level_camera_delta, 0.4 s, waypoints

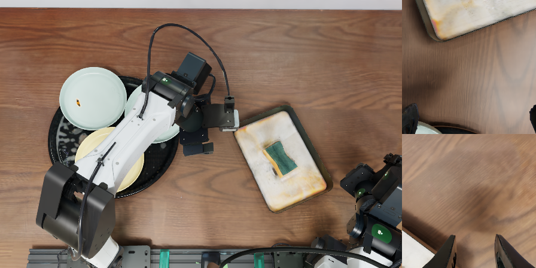R 397 773 171, 35 68 65, 78 18 -60, 31. L 25 756 258, 41 91 -4, 4 -6 -100, 90. Camera 906, 1 95 32, 100 -1 0

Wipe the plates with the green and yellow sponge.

R505489501502503499499 L622510483498574483496
